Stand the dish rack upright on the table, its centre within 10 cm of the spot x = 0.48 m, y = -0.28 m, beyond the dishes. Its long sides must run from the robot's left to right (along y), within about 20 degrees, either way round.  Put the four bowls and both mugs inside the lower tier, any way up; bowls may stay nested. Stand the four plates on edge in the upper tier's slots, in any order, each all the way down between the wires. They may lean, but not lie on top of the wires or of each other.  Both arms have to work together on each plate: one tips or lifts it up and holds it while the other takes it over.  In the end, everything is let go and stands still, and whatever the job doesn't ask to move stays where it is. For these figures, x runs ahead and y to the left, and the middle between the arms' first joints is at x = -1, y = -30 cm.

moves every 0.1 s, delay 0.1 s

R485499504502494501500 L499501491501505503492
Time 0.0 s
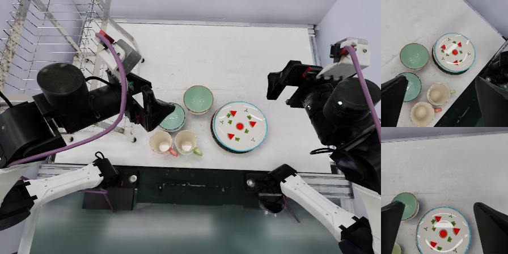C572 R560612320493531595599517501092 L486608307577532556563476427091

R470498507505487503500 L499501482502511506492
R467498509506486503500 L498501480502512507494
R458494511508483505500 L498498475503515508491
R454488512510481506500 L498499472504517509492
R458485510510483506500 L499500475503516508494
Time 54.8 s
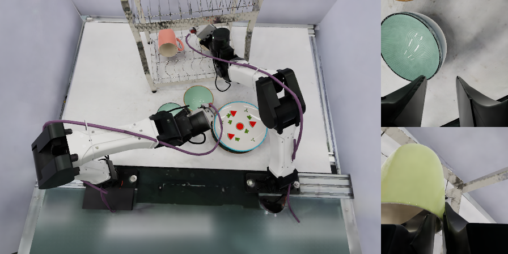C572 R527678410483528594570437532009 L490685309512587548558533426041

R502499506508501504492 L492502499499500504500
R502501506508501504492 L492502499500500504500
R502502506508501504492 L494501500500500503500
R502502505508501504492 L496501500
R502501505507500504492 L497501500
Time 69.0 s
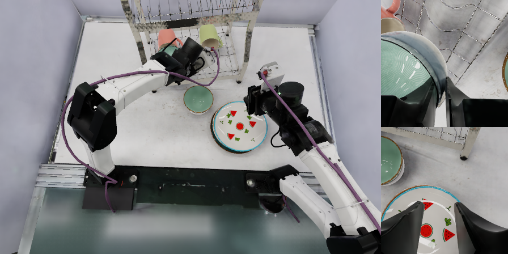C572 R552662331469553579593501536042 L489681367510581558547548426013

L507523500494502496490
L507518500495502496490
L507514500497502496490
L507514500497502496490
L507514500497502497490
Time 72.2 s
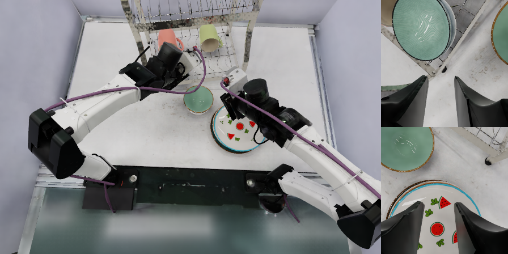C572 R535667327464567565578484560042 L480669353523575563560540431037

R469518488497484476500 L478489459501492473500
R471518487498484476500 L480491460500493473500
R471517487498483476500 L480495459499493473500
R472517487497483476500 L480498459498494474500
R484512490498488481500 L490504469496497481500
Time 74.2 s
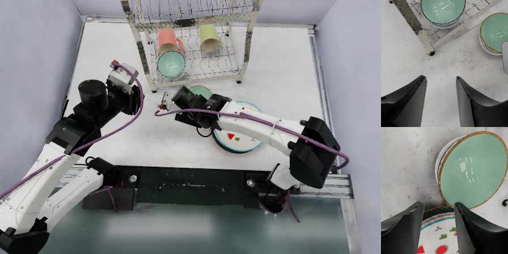C572 R507684324478588542533466588042 L460653332543545579586505450041

R502503500 L505522490490503500500
R502503500 L505522490490503500500
R503503500 L504521490491503500500
R503504500 L503517491493503500500
R503504500 L502510494496502500500
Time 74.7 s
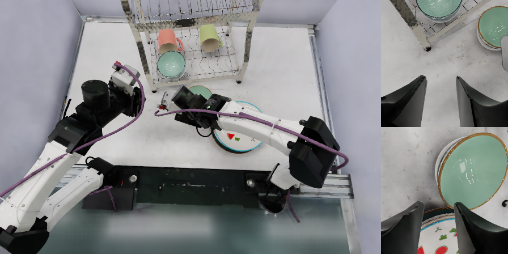C572 R507684324478588542533466588042 L460657330544549575586502449041

R503504499 L502503497
R503504499 L501502498
R503504499 L501502498
R503504499 L501502498
R503504499 L501502498
R503504499 L501501498
R504504500 L501501498
R504504500 L501501498
R504504499 L501501498
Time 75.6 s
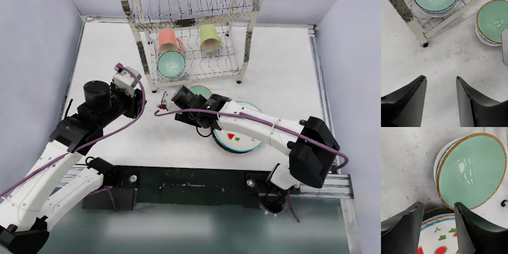C572 R507684324478588543533465588042 L460658330544551574585501448041

R503504499 L501501498
R503504498 L501501498
R504504499 L501500498
R503504499
R503504499
R503504498
R503504498
R503504498
R499512503
R495520508
R493528511
R492531513
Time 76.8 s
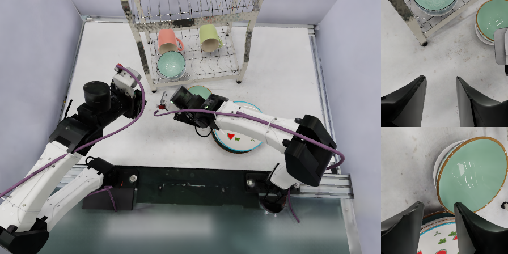C572 R506687326479588543533465588042 L460659329544551574585501448041

R492529515501500500494
R493528516501501501494
R496520512500501501481
R499512507500500501485
R502504502500500501490
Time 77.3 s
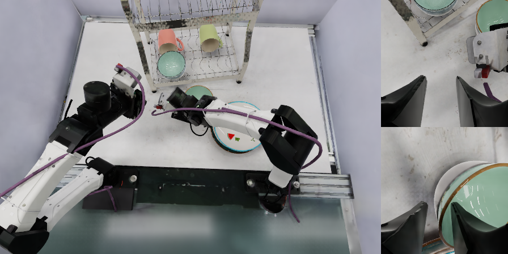C572 R503697330480588543533464588028 L460659329544551574585501448041

R502501500
R503502499
R504502498
R505502498499500499488
R505502498499500499488
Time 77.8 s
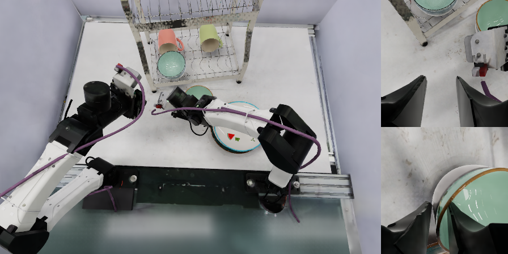C572 R502697331479587544533464587021 L460659329544551574585501448041

R505503498499500499490
R505502498
R505502498
R505502498
R505502498
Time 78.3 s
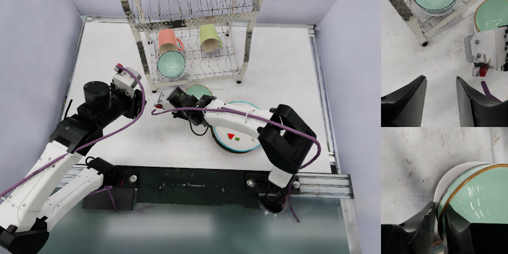C572 R502698331479587544533464587011 L460659329544551574585501448041

R504502498
R504502498
R504502498
R504502498
R504502498
R504502498
R504502498499500499490
R504502498499500499490
R504502498499500499490
R504501498
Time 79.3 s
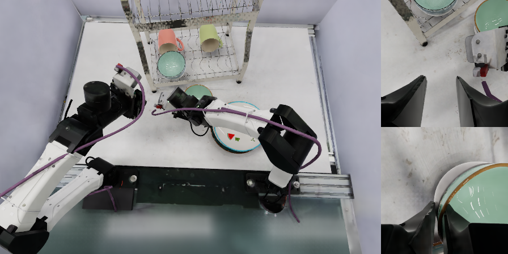C572 R502698331479587544533464587011 L460659329544551574585501448041

R504501498
R504494498
R505486497
R506474496
R506462496
R504445497
R498429502
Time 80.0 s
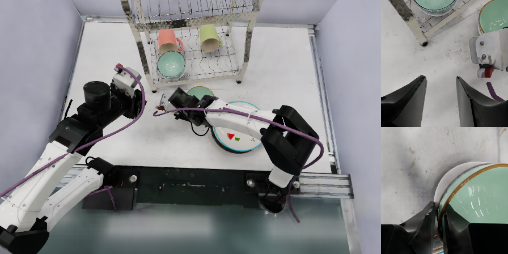C572 R505697328483590540531466589011 L460659329544551574585501448041

R492432507505501506491
R489441510507501508491
R491457509507501507491
R493468508505501505491
R492470509506501506491
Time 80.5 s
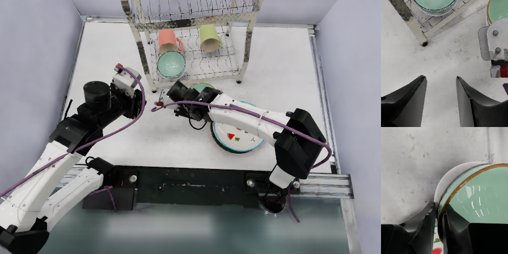C572 R506687327484591538530468590011 L460659329544551574585501448041

R489469511506501507491
R487469512507501508491
R487469512507501508491
R487469513507501508491
R487469513508501508491
R487468513508501508491
R487468513508501508491
R487469513508501507491
R487469513508501508491
R487468513508501508491
R487468513508501508491
R487469512508502508491
R487469512508502508491
R487468513508501508491
R487469513508501507491
R487468513508501508491
R487468513508501508491
R487469513508501508491
R487468513508501508491
R487469512508501508491
R499461517510500508491
R512454522513499508491
R523447526516498509491
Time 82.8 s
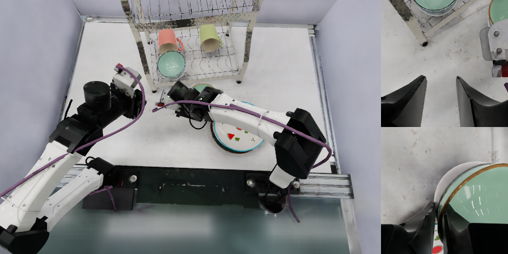C572 R508687327485592537529469590011 L460659329544551574585501448041

R519452523515498508491
R517453525516497508491 L509503496497498496500
R515456528516495507491 L518506491493497492500
R522458531517495506491 L525508487490495489500
R520457541517496507491 L528511485488492486505
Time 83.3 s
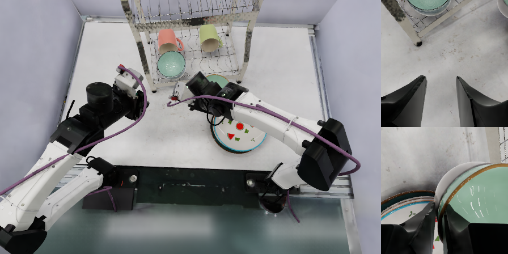C572 R519678331482588543529463588011 L464659327548551571584496446041

R512456551519496508491 L528513484486489484505
R499460548518495508491 L522512488488488486500
R487466551517495508491 L523513489487487485500
R479470555516495507491 L525512490487486484500
R476471552514496508491 L522510492489488486500
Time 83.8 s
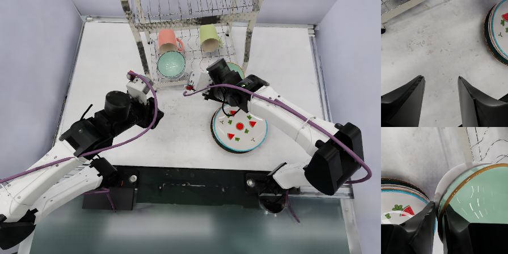C572 R529675342481585549528457586011 L475663319552555565585475453046

R475470560515497508491 L527510490488488484505
R474466562516498509491 L530510490487486482505
R475463554517498509491 L523508494490488485500
R475464554517498509491 L527509491489488484500
R477466552516498509491 L529507491489486483500
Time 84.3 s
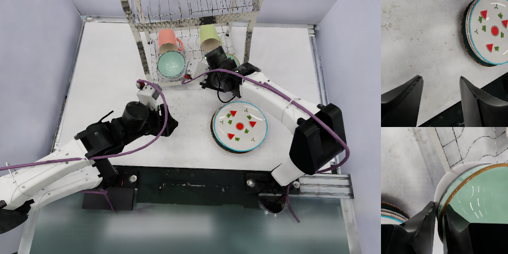C572 R527679354481585550527456586011 L486667312556557559582455465050

R478465546515498508491 L524505494491488486500
R479470547514499508491 L528508491490488484505
R481476543513499507491 L529508492489486482505
R482476537512498507491 L523506496491487485500
R483478533512499507491 L528507492490488484500
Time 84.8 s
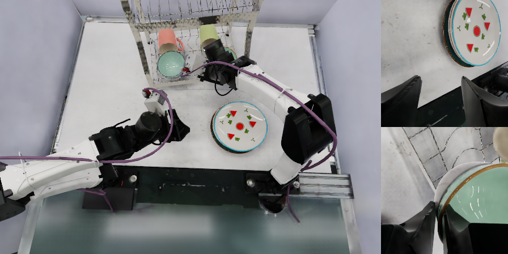C572 R526681363479583551527454585011 L496671305560557556577439480055

R484482525510498507491 L530505493489487482500
R484480522510499507491 L524504496492488485500
R485485520508499506491 L527508498492490486505
R486488519507499506491 L526507506493489487505
R487490518507499506491 L525507509494490488500
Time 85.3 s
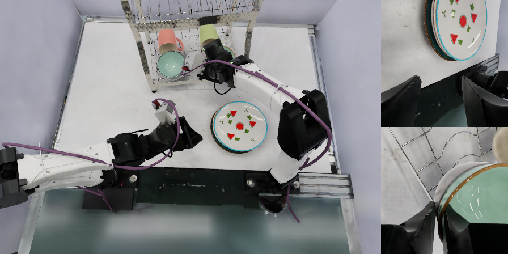C572 R525683365478583551527454585011 L506674300564556553568427495058

R488491517505499505491 L521509512497492491500
R488491515505499505491 L517505514500494493500
R489491513504499504491 L514503515501495495500
R489491512503499504491 L511504514502496497500
R489491512503499504491 L509502513502497497500
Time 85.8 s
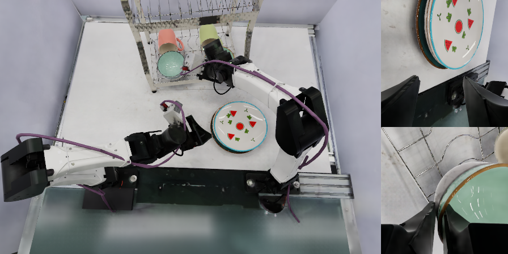C572 R525685367478583551527455585011 L514679302564555553564423503060

R489491512503499504491 L507497512502497497500
R490494512502499503491 L505494511502497497500
R490497512501499503491 L502493510502497497500
R490500512500499503491 L502493510502497497500
R491502510499499503491 L502494510502497498500
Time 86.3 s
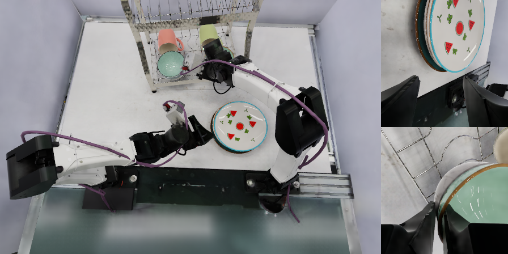C572 R524685367478583551527455585011 L515681303565555553563423503060

R491502509499499503491 L501495509501497498500
R492502507 L501496509501497498500
R492502507 L501495509501497498500
R492502506 L501495508501497498500
R492502506 L501496508501497499500
R492502506 L501496508501497499500
R492502506 L501496508501497499500
R492502506 L501496508501497499500
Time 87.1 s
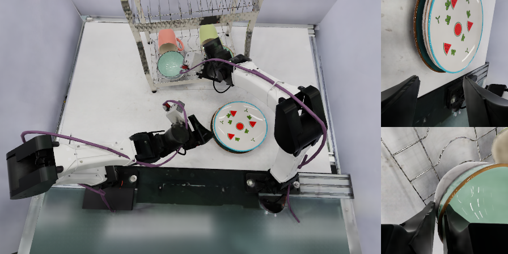C572 R524685368477583551527455585010 L516680303565554554563422503060

R492502505 L501495508501497499500
R493502504 L500496508501497499500
R493502503 L500496507
R493502503 L499498505
R493502503 L499498504
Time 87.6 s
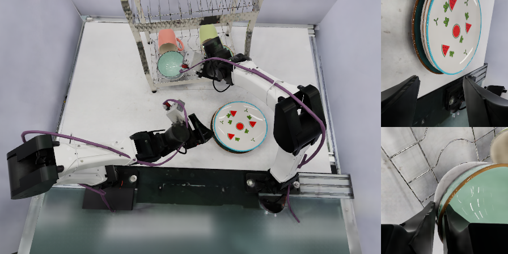C572 R524685369477583551527455585010 L516680304565554554562422504060

R493502503 L499498505
R493502503 L499498505
R494502502 L499498505
R495502501 L499498504
R495502500 L499498504
R495502500 L499498504
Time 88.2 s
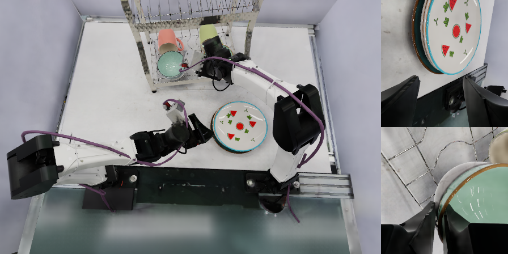C572 R524685370477583551527455585010 L516680304565554554562422504060

R495502500 L499498504
R495502500 L499498504
R495502500 L499498504
R495502500 L500498503
R496502500
R497502499
R497502498
